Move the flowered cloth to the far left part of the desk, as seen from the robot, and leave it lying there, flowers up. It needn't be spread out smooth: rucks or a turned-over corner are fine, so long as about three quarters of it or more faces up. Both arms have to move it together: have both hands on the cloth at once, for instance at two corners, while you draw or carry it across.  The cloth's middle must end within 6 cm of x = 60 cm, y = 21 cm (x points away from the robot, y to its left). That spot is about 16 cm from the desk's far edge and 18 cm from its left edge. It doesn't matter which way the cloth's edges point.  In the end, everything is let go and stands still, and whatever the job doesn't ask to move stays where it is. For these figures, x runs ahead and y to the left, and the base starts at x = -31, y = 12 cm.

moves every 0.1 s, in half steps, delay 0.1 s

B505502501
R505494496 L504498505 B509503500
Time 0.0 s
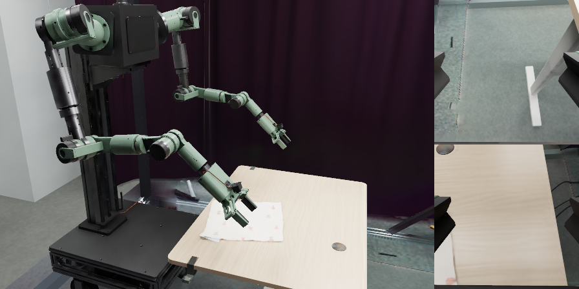C520 R525651502569568475463504407077e394607546 L590668704567568471460500408077e464609762 E500554

R506494498 L504498505 B514505500
R504496498 L503498503 B517506500
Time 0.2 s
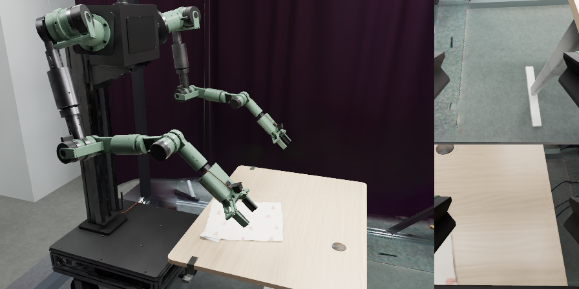C520 R526651502569568475463504407077e395607546 L591668704567568471460500408077e464609762 E500554

B518507500
B518508500
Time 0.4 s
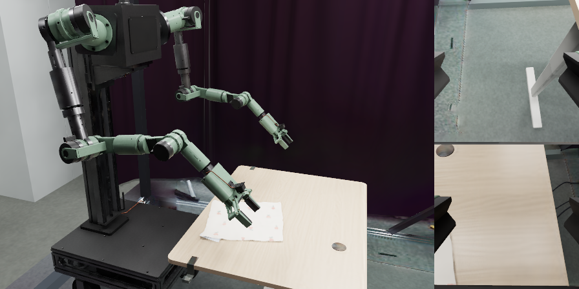C520 R528651502569568475463504407077e397607546 L593668703567568471460500408077e466609762 E500554

B518508500
B518508500
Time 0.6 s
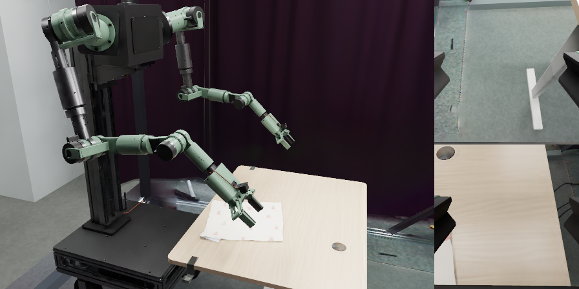C520 R531651502569568475463504407077e399607546 L596668703567568471460500408077e469609762 E500554

B518508500
B518507500
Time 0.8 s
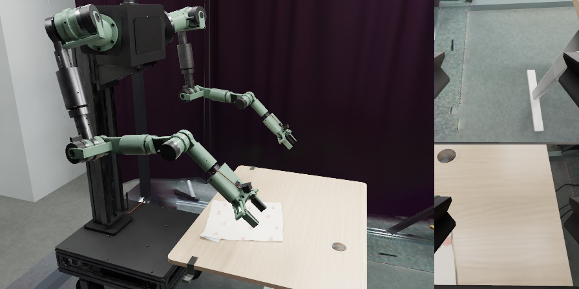C520 R533651502569568475463504407077e402607546 L598668703567568471460500408077e471609762 E500554

B518507500
B518507500
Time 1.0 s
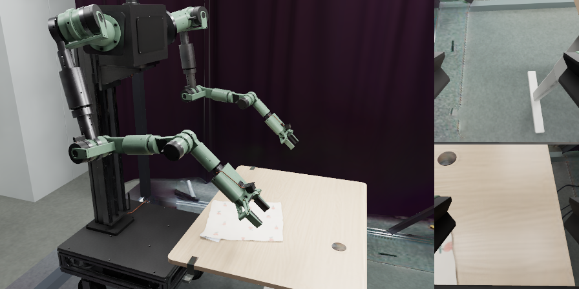C520 R535651501569568475463504407077e404607546 L601668703567568471460500408077e474609762 E500554

B518508500
B518508500
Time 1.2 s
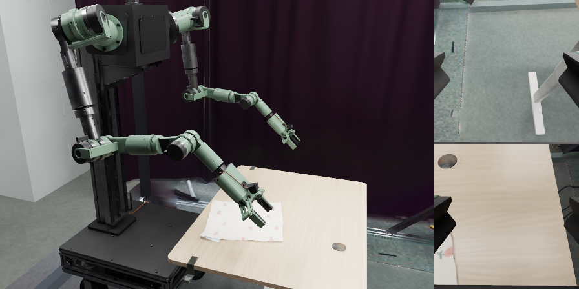C520 R538651501569568475463504407077e406607546 L603668703567568471460500408077e476609762 E500554

B518508500
B518508500
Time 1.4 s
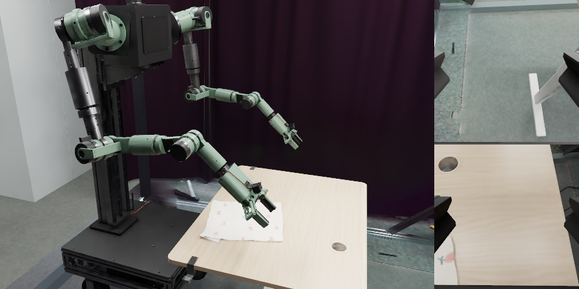C520 R540651501569568475463504407077e409607545 L605668703567568471460500408077e479609762 E500554

B518507500
B519507500
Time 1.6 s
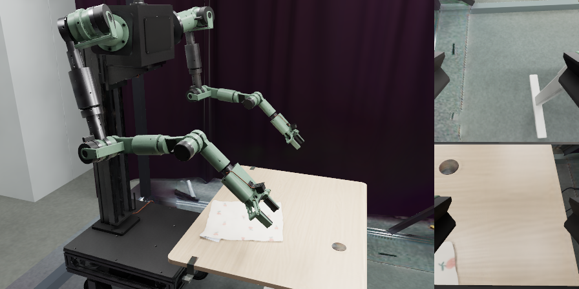C520 R543651501569568475463504407077e411607545 L608668703567568471460500408077e481609762 E500554

B519507500
B519507500
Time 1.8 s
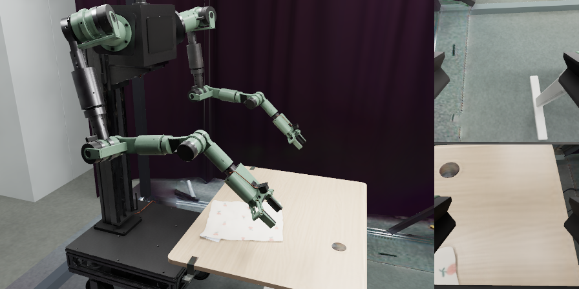C520 R545651501569568475463504407077e414607545 L610668703567568471460500408077e484609761 E500554

B518508500
B518508500
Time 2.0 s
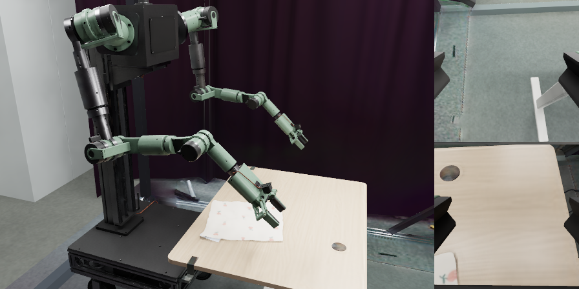C520 R548651501569568475463504407077e416607545 L613668703567568471460500408077e486609761 E500554

B518508500
B518508500
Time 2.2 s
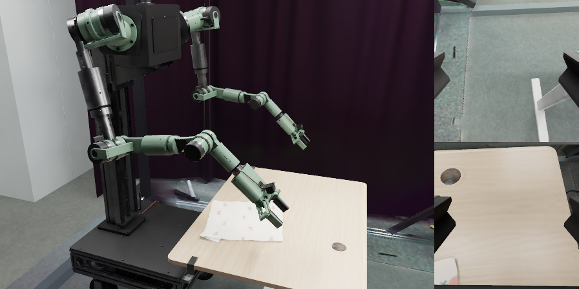C520 R550651501569568475463504407077e419607545 L615668703567568471460500408077e489609761 E500554

B518507500
B518507500
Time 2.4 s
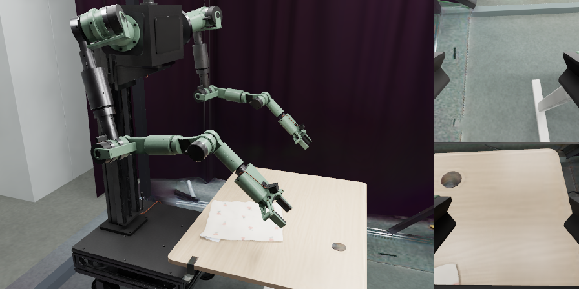C520 R553651501569568475463504407077e421607545 L618668703567568471460500408077e491609761 E500554

B518507500
B518508500
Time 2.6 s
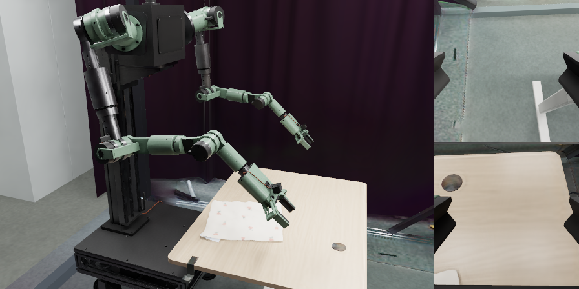C520 R555651500569568475463504407077e424607545 L620668702567568471460500408077e493609761 E500554

B518508500
B518508500
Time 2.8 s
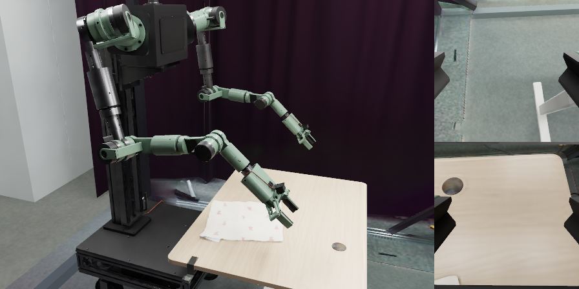C520 R558651500569568475463504407077e426607545 L623668702567568471460500408077e496609761 E500554

B518508500
B518507500
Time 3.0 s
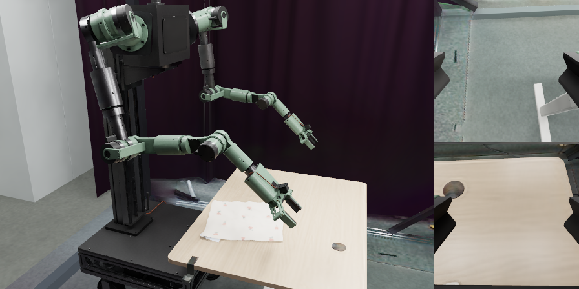C520 R560651500569568475463504407077e429607545 L625668702567568471460500408077e498609761 E500554

B518507500
B518507500
